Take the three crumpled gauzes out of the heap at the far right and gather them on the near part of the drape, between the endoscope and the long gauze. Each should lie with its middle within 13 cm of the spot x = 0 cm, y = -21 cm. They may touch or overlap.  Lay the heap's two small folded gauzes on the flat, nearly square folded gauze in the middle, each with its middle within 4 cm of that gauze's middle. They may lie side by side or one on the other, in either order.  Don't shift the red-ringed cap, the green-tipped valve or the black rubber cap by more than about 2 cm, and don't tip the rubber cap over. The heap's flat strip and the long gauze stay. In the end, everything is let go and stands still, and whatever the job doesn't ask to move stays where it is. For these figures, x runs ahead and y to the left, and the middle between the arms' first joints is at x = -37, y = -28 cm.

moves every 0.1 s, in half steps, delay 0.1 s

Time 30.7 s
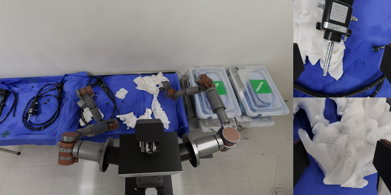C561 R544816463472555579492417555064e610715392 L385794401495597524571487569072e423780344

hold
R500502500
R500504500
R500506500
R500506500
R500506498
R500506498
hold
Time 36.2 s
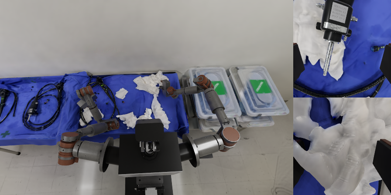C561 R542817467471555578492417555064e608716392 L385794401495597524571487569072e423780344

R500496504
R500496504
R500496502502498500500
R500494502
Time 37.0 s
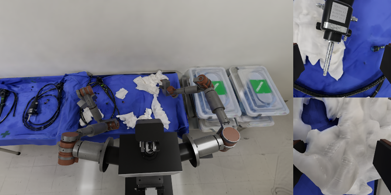C561 R542816468470554579491417554064e608715392 L385794401495597524571487569072e423780344

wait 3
R500498502
R500496504502502500500
R498496504
R498496502
R500496504
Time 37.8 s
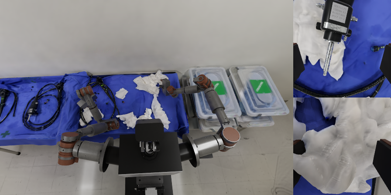C561 R542815469471554579491416554064e608715392 L385794401495597524571487569072e423780344

R498496504
hold
R500498502
R500496504
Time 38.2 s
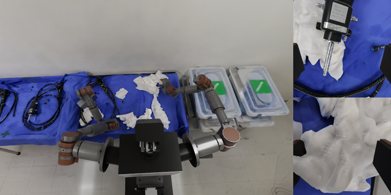C561 R542815470471554579491416554064e608715392 L385794401495597524571487569072e423780344

R500496504
R500496504
R498496502
R498496502502502500500
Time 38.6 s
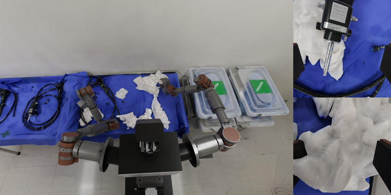C561 R542814471471554579492416554064e608714392 L385794401495597524571487569072e423780344

R500496504
R500498504
R500496504
R500496502
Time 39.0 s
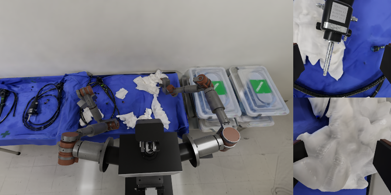C561 R542813471472553580492416553064e608714392 L385794401495597524571487569072e423780344

R500496502
R498496504
R498496504
R500496504
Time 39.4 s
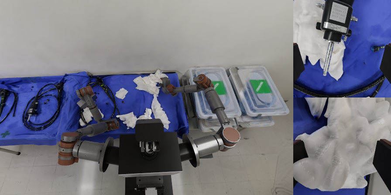C561 R542812472472553580492416553064e607714392 L385794401495597524571487569072e423780344

R500496504
R500496504
R500498502
R500496504502500500500
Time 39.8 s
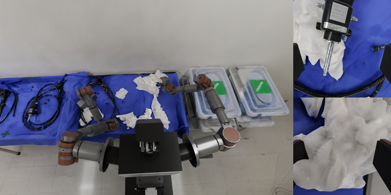C561 R541812473472553580492416553064e607713392 L385794401495597524571487569072e423780344

R500496504
R500496502
R498496502
R498496504
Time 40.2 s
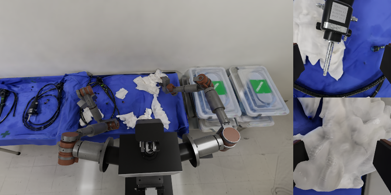C561 R541811473472552580492415552064e607713392 L385794401495597524571487569072e423780344

R500496504
R500496502
R500494502
R500496502502500500500
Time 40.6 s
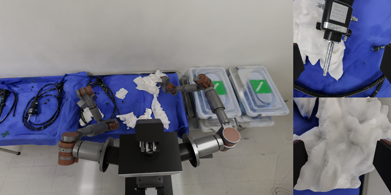C561 R541810474472552581492415552064e607713392 L385794401495597524571487569072e423780344

R500496504
R500496502
R500494502
R500496504
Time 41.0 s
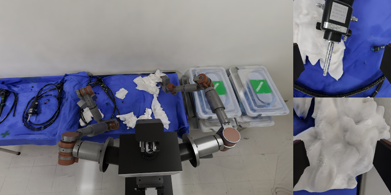C561 R541809474472551581492415552064e607712392 L385794401495597524571487569072e423780344

R498496504
R498496502
R500496502
R500496502
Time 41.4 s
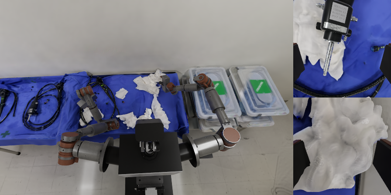C561 R541808475472552581492415552064e607712392 L385794401495597524571487569072e423780344

R500496502
R500496502
R500496502
R500496502
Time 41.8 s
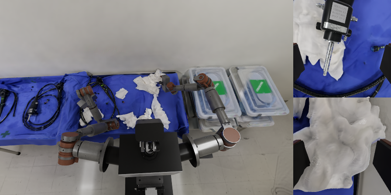C561 R541808475472552581492415552064e607711392 L385794401495597524571487569072e423780344

R500496504
R500496504
R500494502
R500494502
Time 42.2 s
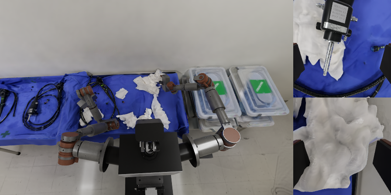C561 R541807476472551581492415552064e607710392 L385794401495597524571487569072e423780344

R500496502
R500496502
R500496502
hold
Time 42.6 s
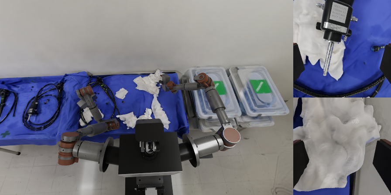C561 R541806476472551581492415552064e608709392 L385794401495597524571487569072e423780344

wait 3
R501498480e508494500
R509494436496498500500e524474501
R516490403490498500500e534458500
R518486421492500500500e528464499
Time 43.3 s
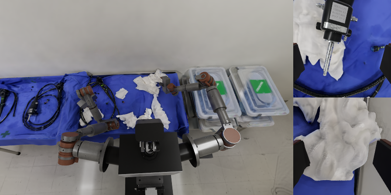C561 R542805464471555579491417555064e610706392 L385794401495597524571487569072e423780344

R507492468e512486499
R500498496
R500500500
hold
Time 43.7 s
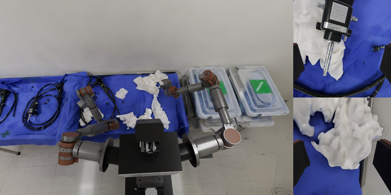C561 R543804459471556578491417556064e613705392 L385794401495597524571487569072e423780344

hold
R497516514502496500500e500514500
R496550540502486498500e498544502
R504582550500480494500e498566500
R510568539500484492500e498556500
R507534514500494496500e500526500
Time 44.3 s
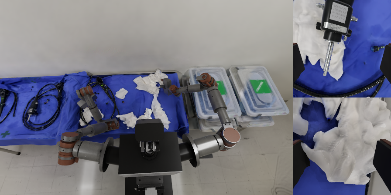C561 R544816469464556575482417553064e612712393 L385794401495597524571487569072e423780344

R502510502
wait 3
R500500500
R500504500
R500506500
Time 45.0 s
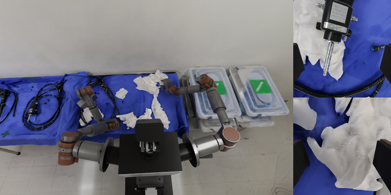C561 R544817469464556575482417553064e612714392 L385794401495597524571487569072e423780344

R502506500
R500504498
R500504498
hold
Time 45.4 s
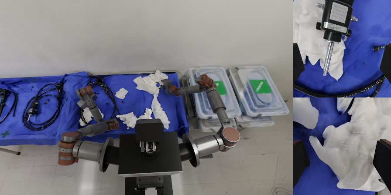C561 R544818469464556575482417553064e612715392 L385794401495597524571487569072e423780344

R500504500
R500504500
R500504500
R500500500
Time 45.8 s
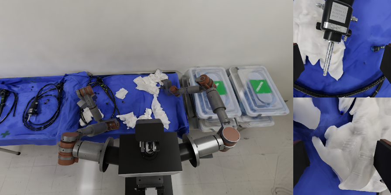C561 R544818469464555575482417553064e612716392 L385794401495597524571487569072e423780344

hold
R496502502
R496502502
hold
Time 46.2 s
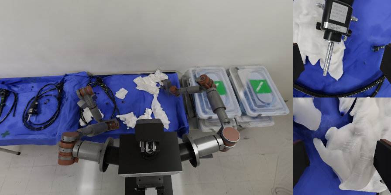C561 R544818469464555575482417552064e612716392 L385794401495597524571487569072e423780344

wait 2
R500500500
R498498502
R498498504
R498500506
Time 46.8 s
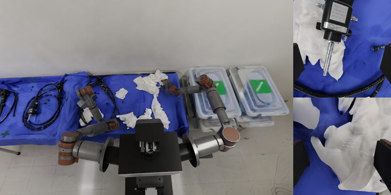C561 R544818469464556575482417553064e612716392 L385794401495597524571487569072e423780344

hold
R500498502
R500498504
R500498506
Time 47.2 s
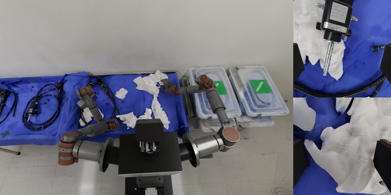C561 R544818470464555575482417553064e612716392 L385794401495597524571487569072e423780344

R500500504
R498500502
R498498504
R500498504
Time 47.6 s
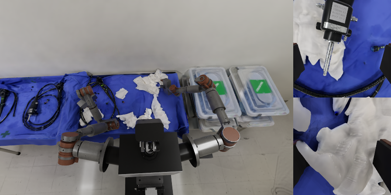C561 R543818471464555575482417553064e611716392 L385794401495597524571487569072e423780344

R500498506
R498500506
hold
R500500502
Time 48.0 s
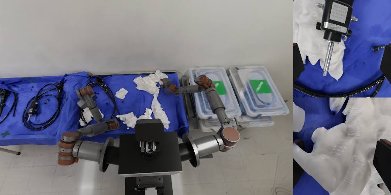C561 R543818472464555575482417553064e610716392 L385794401495597524571487569072e423780344

R500500504
R500498506
R498498504
hold
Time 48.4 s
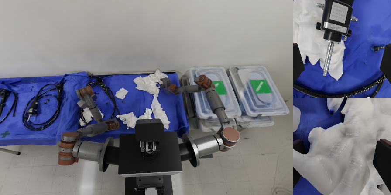C561 R543818473464555575482417553064e610716392 L385794401495597524571487569072e423780344

R500498504
R500498506
R500500504
R498500504
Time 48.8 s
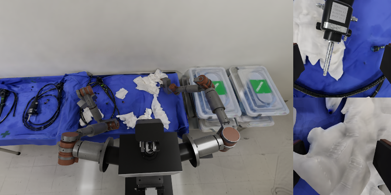C561 R543818473464555575482417553064e610716392 L385794401495597524571487569072e423780344

hold
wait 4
R502500498
R502500496
R502498496
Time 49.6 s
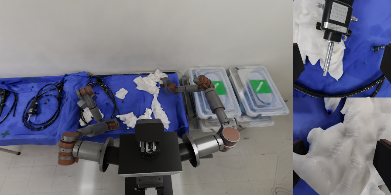C561 R542818473464555575482417553064e609716392 L385794401495597524571487569072e423780344

R500498494
R502500494
R502500496
R502498496
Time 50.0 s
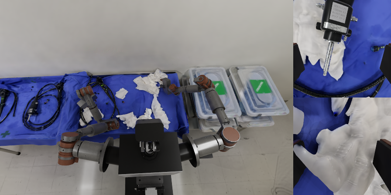C561 R543818472464556575482417553064e610716392 L385794401495597524571487569072e423780344

R500498494
R500500494
R502500496
R502498496
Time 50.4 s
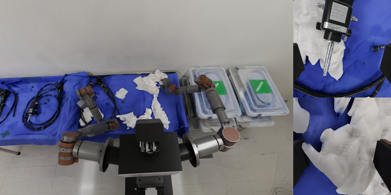C561 R543818471464556575482417553064e611715392 L385794401495597524571487569072e423780344

R502498496
R502500496
hold
hold
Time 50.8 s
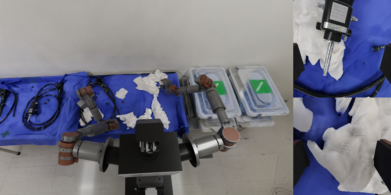C561 R543818470464556575482417553064e612714392 L385794401495597524571487569072e423780344

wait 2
R509480480
R518462461
R511446472500500500481
R497438484500500500481
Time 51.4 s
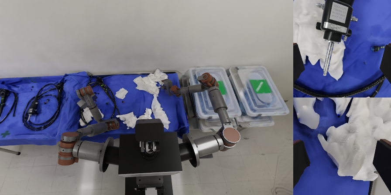C561 R545811464464556574482418554052e615708392 L385794401495597524571487569072e423780344

R494436508502500500460
R491446522500498500460
R495466520500500500473
R497486512502500500489
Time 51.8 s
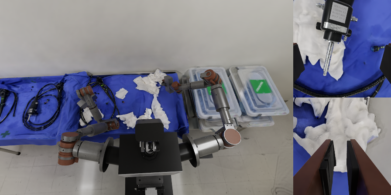C561 R544800468464555575483417553000e615700392 L385794401495597524571487569072e423780344

R498496506
R498496506
R498496506
R500498506
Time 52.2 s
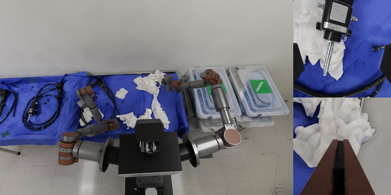C561 R544800469464555575482417553000e614699392 L385794401495597524571487569072e423780344

R500498504
R498496504
R498498504
R500498504
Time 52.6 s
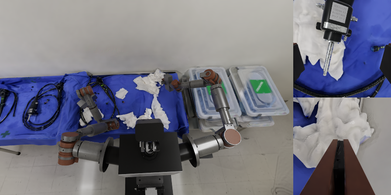C561 R543799470464555575482417553000e614698392 L385794401495597524571487569072e423780344

R500498504
R498498504
R498498504
R500498504
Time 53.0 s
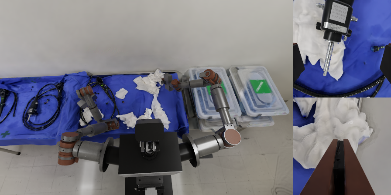C561 R543799470464555575482417553000e613698392 L385794401495597524571487569072e423780344

R500496504
R498498504
R498498504
hold
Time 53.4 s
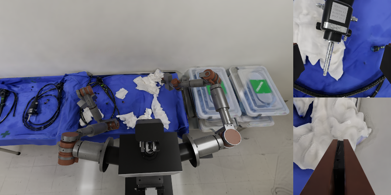C561 R543798471464555575482417553000e613698392 L385794401495597524571487569072e423780344

hold
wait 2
R500504508e494502500
R499516528498502498500e480512501
R496524546e466524502
